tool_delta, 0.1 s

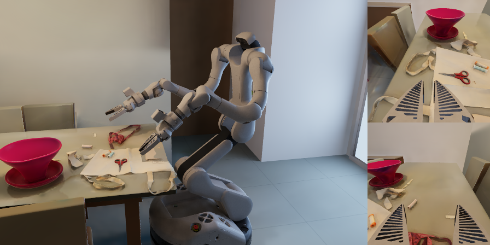R -455 666 1933, -84 42 -34, -36 3 93, 119. L -199 687 1482, -71 67 -21, -29 0 96, 25. Base. Camera 813, 0 34 94, 100 0 0

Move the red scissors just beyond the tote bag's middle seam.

R500500500500500500500 L500500500500500500501 B510502500
